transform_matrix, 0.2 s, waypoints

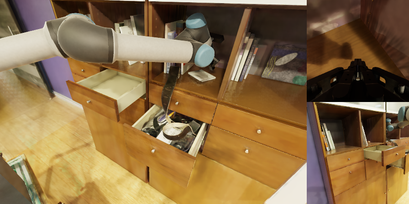R 998 -303 403, 57 -19 -80, -31 -95 0, 1. Camera 205 -594 708, 61 55 -57, 68 -73 1
matrix: 0.760 -0.313 0.570 0.998 -0.252 -0.950 -0.187 -0.303 0.600 -0.002 -0.800 0.403; gripper: 0.001

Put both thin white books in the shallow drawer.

matrix: 0.761 -0.312 0.568 0.998 -0.251 -0.950 -0.185 -0.301 0.598 -0.002 -0.802 0.402; gripper: 0.000
